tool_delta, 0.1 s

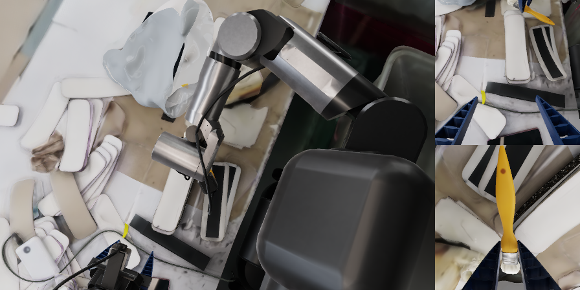R -58 927 163, 5 98 20, -89 13 -45, 24. L -213 850 -104, 20 76 61, 95 -1 -31, 87. Camera 1037, 0 98 20, 100 0 0

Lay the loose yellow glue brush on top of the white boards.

R513535494506500532476 L500500500500500500501
